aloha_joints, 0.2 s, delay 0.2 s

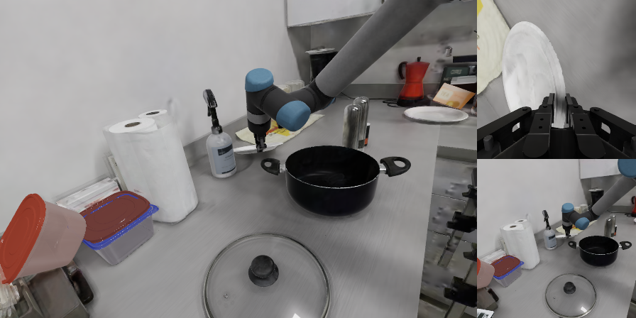R joints -192 -43 87 -157 -106 120, 779 -92 89, 33 -34 -88, -62 63 -47, 12. Camera 318 522 430, 61 -65 -45, -77 -63 -13
[-3.346, -0.758, 1.513, -2.743, -1.841, 2.102, 0.15]

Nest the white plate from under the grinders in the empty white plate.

[-3.399, -0.923, 1.642, -2.852, -2.004, 2.137, 0.00]
